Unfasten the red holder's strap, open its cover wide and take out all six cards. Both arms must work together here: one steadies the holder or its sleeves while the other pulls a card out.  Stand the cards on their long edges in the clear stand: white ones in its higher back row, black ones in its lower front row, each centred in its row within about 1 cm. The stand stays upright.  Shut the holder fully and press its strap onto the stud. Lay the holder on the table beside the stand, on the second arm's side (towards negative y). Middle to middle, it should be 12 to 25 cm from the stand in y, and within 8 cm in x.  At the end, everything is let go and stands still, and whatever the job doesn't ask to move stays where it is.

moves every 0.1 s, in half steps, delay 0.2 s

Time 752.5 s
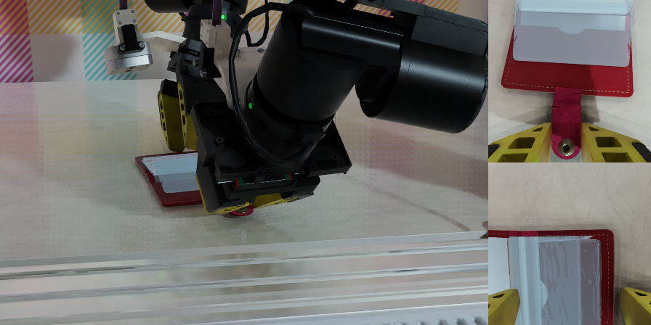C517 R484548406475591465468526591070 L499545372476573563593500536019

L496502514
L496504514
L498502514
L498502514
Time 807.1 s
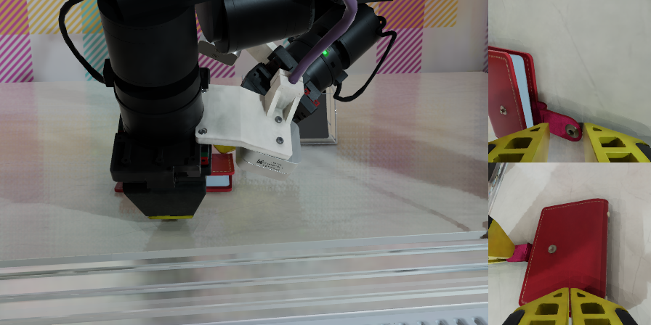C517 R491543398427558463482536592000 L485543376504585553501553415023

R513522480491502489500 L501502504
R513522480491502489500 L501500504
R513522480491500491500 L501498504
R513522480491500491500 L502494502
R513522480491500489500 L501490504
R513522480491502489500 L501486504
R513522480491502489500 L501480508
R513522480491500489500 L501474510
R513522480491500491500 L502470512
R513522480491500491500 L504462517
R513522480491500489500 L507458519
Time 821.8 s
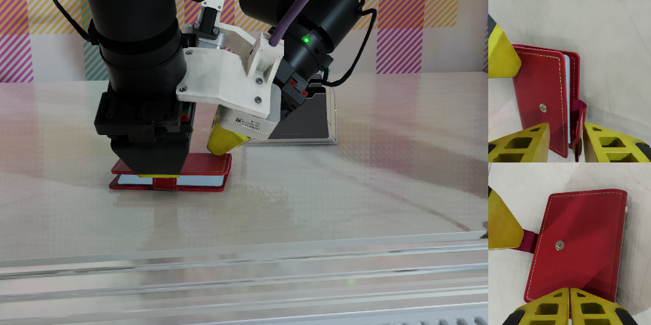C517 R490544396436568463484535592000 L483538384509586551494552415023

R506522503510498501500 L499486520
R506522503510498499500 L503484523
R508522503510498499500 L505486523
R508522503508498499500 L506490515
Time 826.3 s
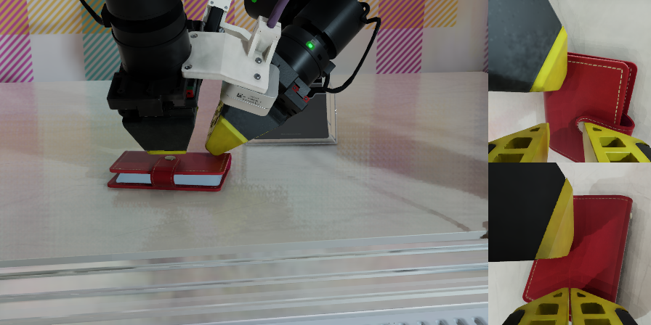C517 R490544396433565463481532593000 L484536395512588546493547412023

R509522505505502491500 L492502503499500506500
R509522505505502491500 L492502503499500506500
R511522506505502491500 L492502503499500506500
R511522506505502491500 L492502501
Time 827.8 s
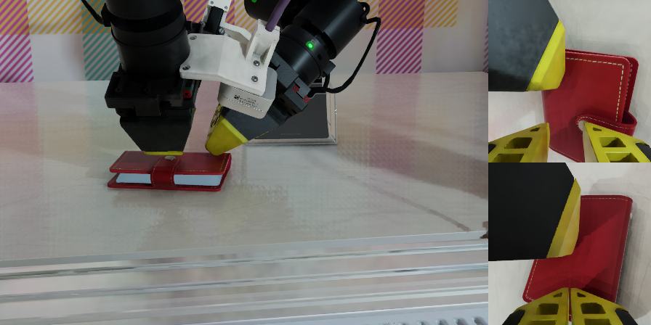C517 R490544396433565463480532593000 L483537395510589545491546411023

R511522506505502491500 L503514505
R511522506505502491500 L503514505
R509522505505502491500 L506516503
R509522505505502491500 L506520503
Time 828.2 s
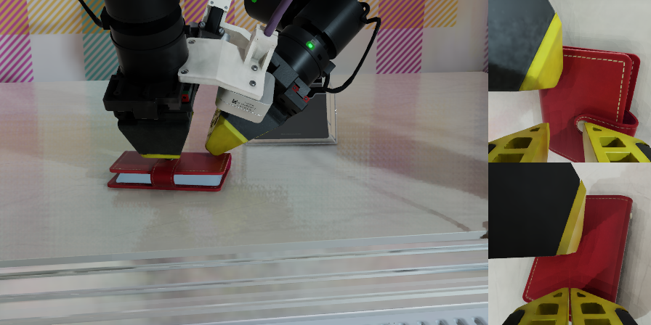C517 R490544396433565463480532593000 L482538396509589544491545411023

R509522505505502491500 L504526501
R511522506505502491500 L504530501
R511522506505502491500 L504530501
R511522506505502491500 L504530501
R510522503505502491500 L504530501
R510522503505502491500 L504530501
R509522505505502491500 L504530501
R511522506505502491500 L504530501
R511522506505502491500 L504530501
R511522506505502491500 L504530501
R509522505505502491500 L504530501
R509522505505502491500 L504530501
R511522506505502491500 L504516499
R511522506505502491500 L502502498
R511522506505502491500 L497484495
R510522503505502491500 L491466491
R510514503505502491500 L468450485
R509506505505502491500 L448434483
R511500506505502491500 L432430482
R511498506505502491500 L441458478
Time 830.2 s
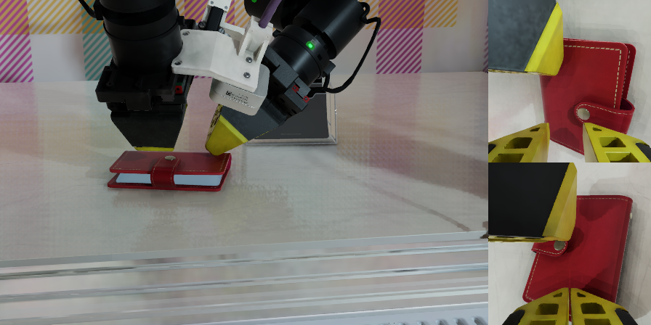C517 R490544396433565463480532593000 L480532395510588546492547412023

R509490507507502491500 L429484472493502505500
R509484507510502489500 L419498471491504507500
R509476507510504485500 L405494475491504505500
R509474507510504487500 L431492476496506501500
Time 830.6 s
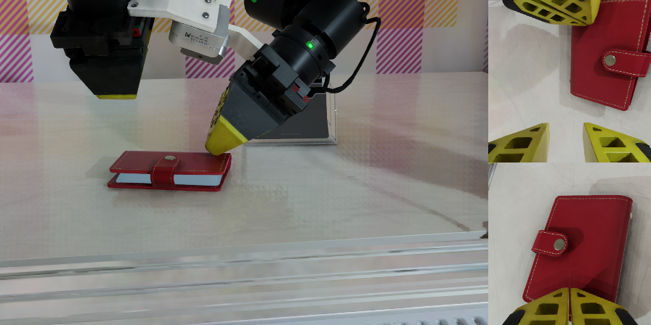C517 R490544396433565463480532593000 L469524395509587548494548413023

R505472505515506482540 L439490477496510499500
R498466502517508478540 L435496475494510501500
R495466507522512475525 L420492477492508499500
R495474520521514479500 L441496476494510499500
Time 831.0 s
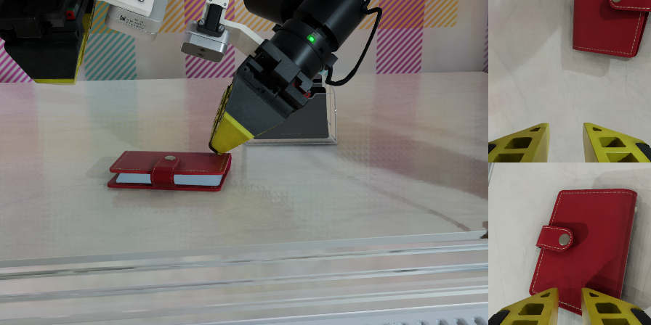C517 R491543394438570464482531593039 L457520395507587548495549413023

R494470517521516479500 L445502474494514499500
R492466515521516477500 L441508474492514499500
R490462513524516475500 L430508478492512499500
R490460511523516479540 L436504481494514497500
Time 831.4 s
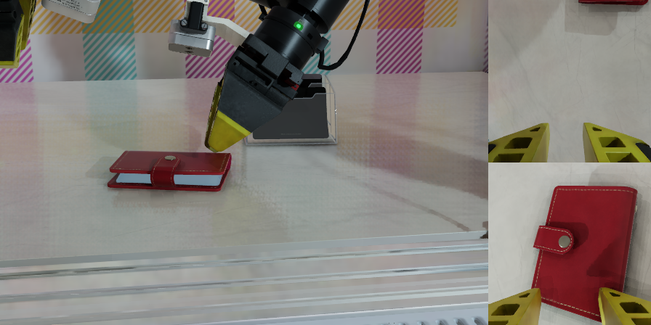C517 R490544395446580474488524596039 L444517395506587548496548413023

R493460509521516481540 L454506479494518497500
R494462511518516484535 L469508479497518495500
R494464515516516488515 L480506483497518494500
R494464511514514490508 L488504486499516494500
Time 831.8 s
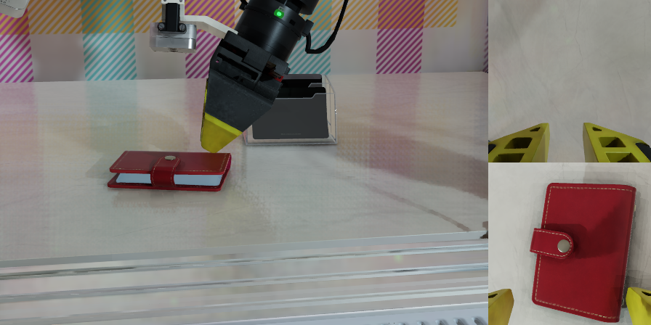C517 R489544395454587481493517598082 L432516395504588547497547412023

R493462509511512493500 L494504487499516494500
R493462509510510497500 L503502490501514494500
R489466507516512488500 L511500491501512492500
R485470504523516479500 L515500492503510492500
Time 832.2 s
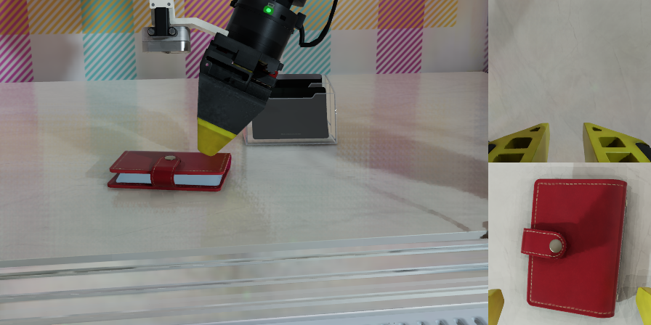C517 R490544396459590487498513599092 L427516394505589545495546411023

R483468504521514483500 L515500494503508492500
R489480505521516481500 L515500494503506492500
R499492510519520476500 L515500494503506494500
R501498510520520474500 L513500494501504494500
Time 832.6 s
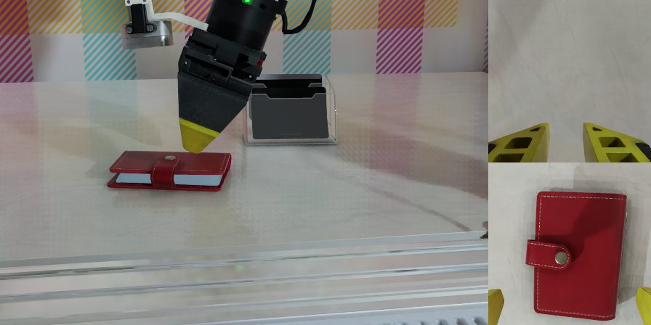C517 R487542395465594497501504600092 L427516394507589545492546411023

R499496506515516480500 L509504493
R505494507510512487500 L505508495
R507488511507512493500 L503508494
R503486510505510497500 L501506496
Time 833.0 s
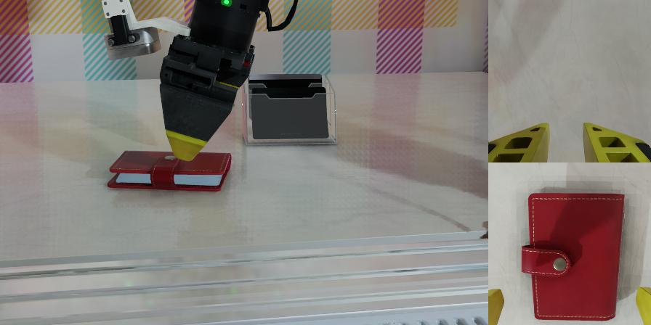C517 R487544395474596504506497600092 L428516393510588546492547412023

R501486508505508497500
R499486506503506496500
R497488506502506498500
R497492504
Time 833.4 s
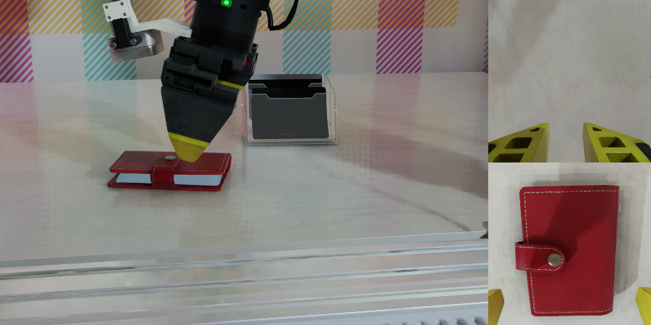C517 R487543396476597506508496600092 L428516393511588545492546412023

hold
hold
hold
R496498497
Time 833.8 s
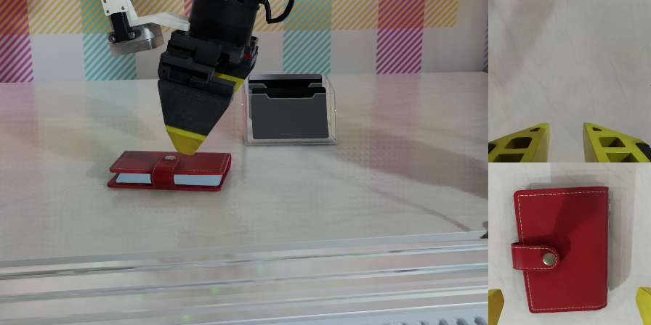C517 R488542397477597507510495599092 L428516393511588545492546412023

R496498499
hold
hold
hold
hold
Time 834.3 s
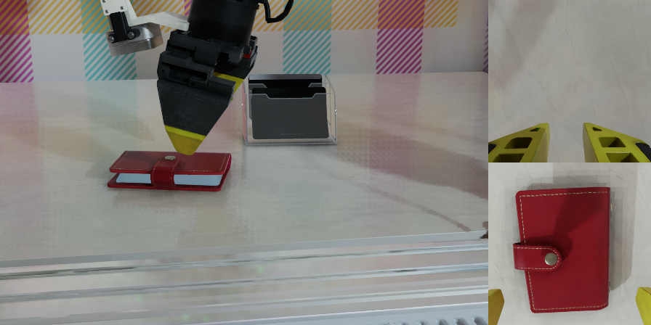C517 R487542396477597507510495599092 L428516393511588545492546412023

R502510498500496500500
R504522499
R504522499
R506532497
R506538497
R506542497
R506536497
R504532499
R504532499
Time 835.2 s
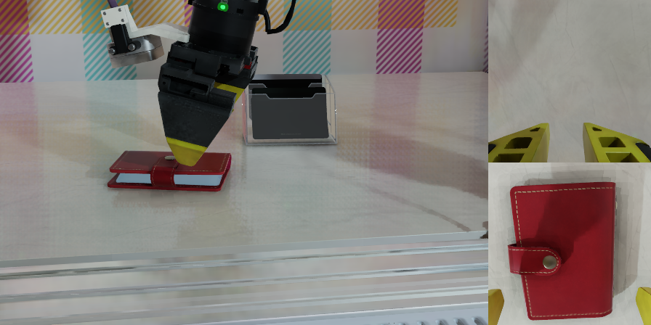C517 R488545396477597507510496599092 L428516393511588545492546412023

R505532497
R506532497
R506528497
R505524497
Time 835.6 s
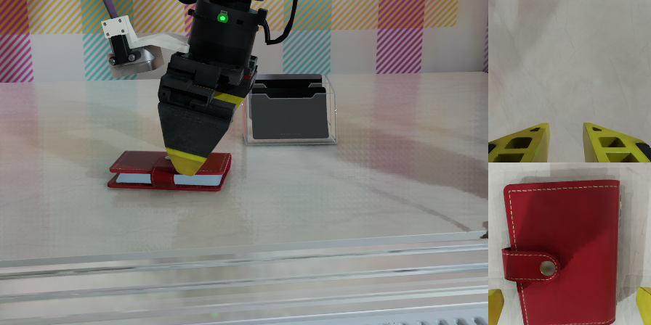C517 R487547396477597507510496599092 L428516393511588545492546412023

R506522497
R506520497
R508520497
R509520495
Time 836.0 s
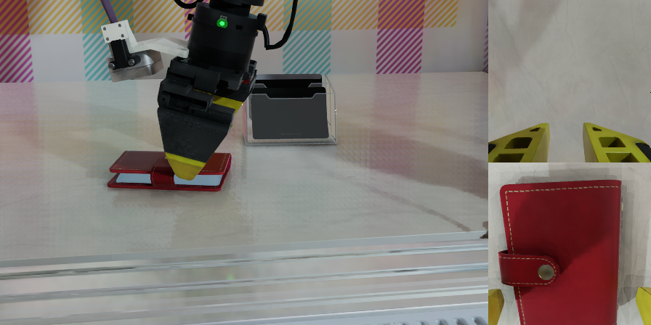C517 R487548396477597507510495599092 L428516393511588545492546412023

R506518497
R502510500
hold
hold
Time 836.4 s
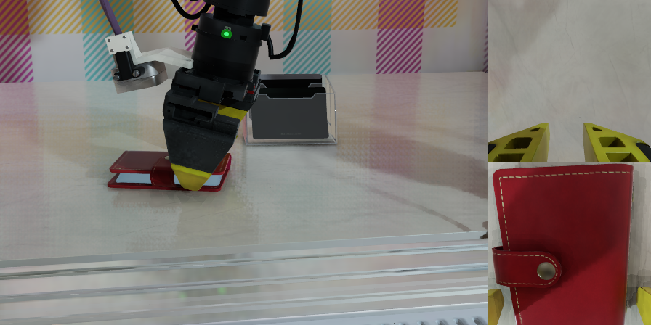C517 R488551396478597506509496599092 L428516393511588545492546412023

hold
R502500500500498500495
R504500501500500500495
R502500498500500500494
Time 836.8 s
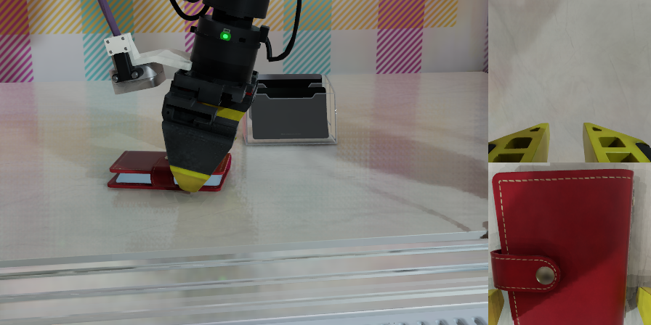C517 R488551396477597507508495600091 L428516393511588545492546412023

R502498500500500500494
R498496500500500502494
R500496502500500502494
R498496500500500502494
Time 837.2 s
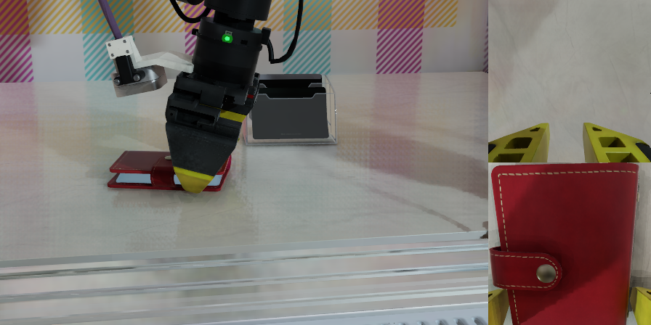C517 R488551396477597507508495600083 L428516393511588545492546412023

R498496500500500502494
R498496498500500502494
R498496500500500500494
R498496498500500500495
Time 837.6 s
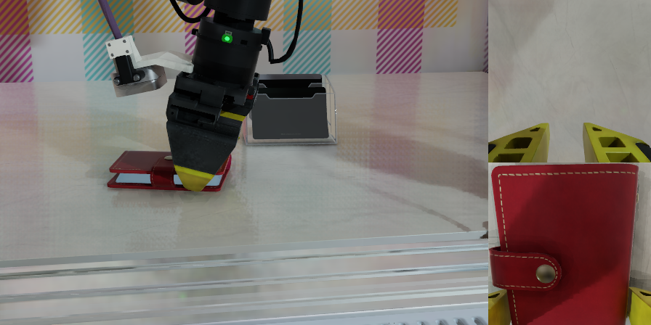C517 R488551396477597507508495600075 L428516393511588545492546412023

R498496500500500500495
R500496500500500500507
hold
hold
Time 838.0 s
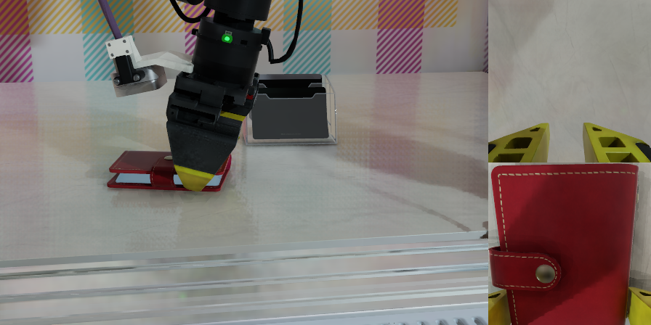C517 R488551396477597507508495600075 L428516393511588545492546412023

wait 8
R498496502
R498496502
R498496502
R496496501
R496496501
R498496502
R498496502
R496496501
R496496501
R498496502
hold
hold
hold
R500490500
R502482500
R520470501
R538458503
R564462503
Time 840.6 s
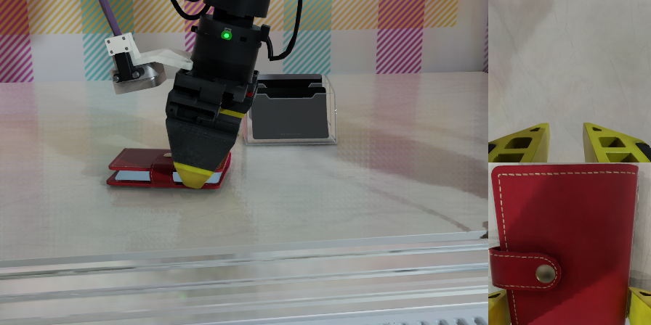C517 R488549396477597507508495600075 L428516393510588545492546412023

R591478503
R607496499495500493500
R580508493493498493500
R578512491493496495500
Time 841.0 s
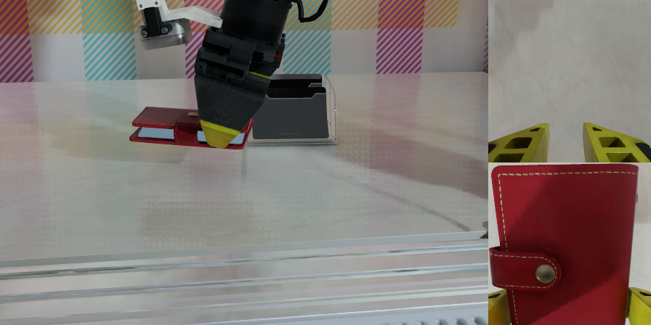C517 R498541398475596510509492599075 L428516393510588545492546412023

R580512491492492497500
R596512491492492497500
R570510492494494497500
R568514489494492497500
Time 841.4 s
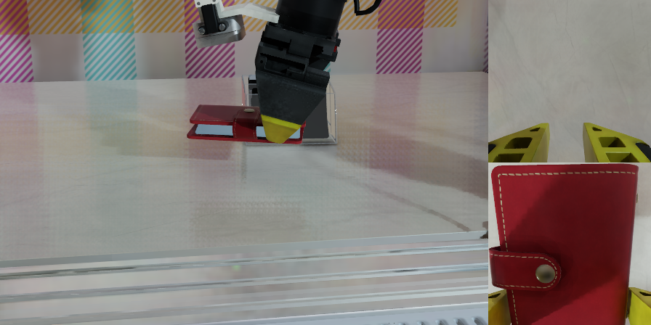C517 R510540400476597509509493599075 L428516393510588545492546412023

R576518490492490497500
R596520495490492497500
R570516494492494499500
R566516489492490499500
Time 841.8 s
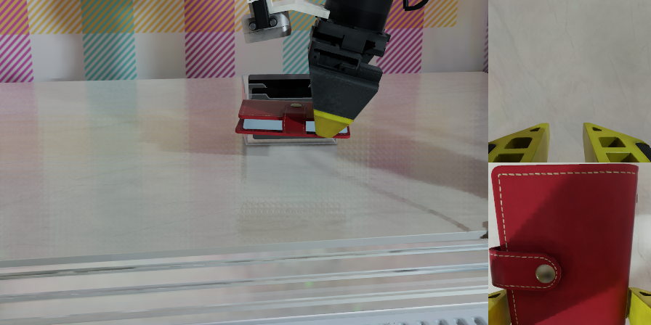C517 R521539402476596510508491599075 L428516393510588545492546412023

R572520488490488499500
R590520492490488499500
R568518489490490499500
R562518489490486499500
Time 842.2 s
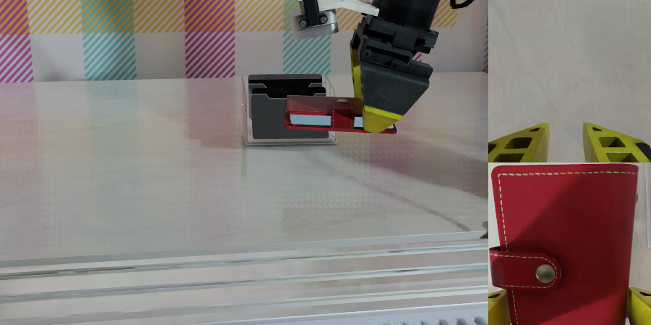C517 R532539405476596511507491599075 L428516393510588545492546412023

R566518493490486501500
R581520499488488500500
R583520510488488498500
R573520514488484500500
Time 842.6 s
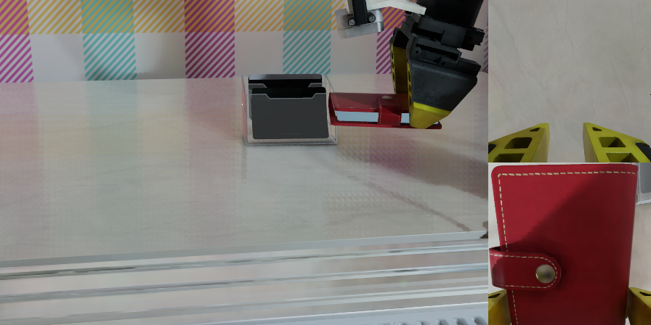C517 R544539410476597511506490599075 L428516393510588545492546412023

R562520521488484502500
R549520537487484504500
R540522548489484505500
R533522551489484505500
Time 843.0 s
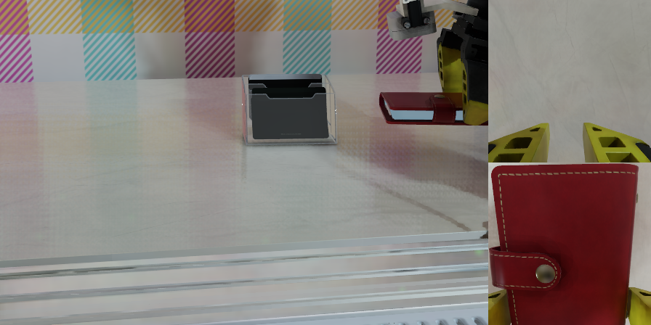C517 R557540416478597510504490599075 L428516393510588545492546412023

R523528556487486504500
R511532552487488506500
R504534545487490506500
R499532518485492506500
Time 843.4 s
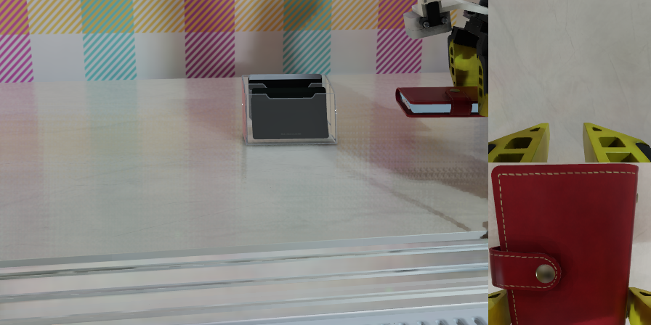C517 R562541430478597510498489599075 L428516393510588545492546412023

R496532512487494506500
R495534509485498506500
R495538509485500506500
R495538507485500508500
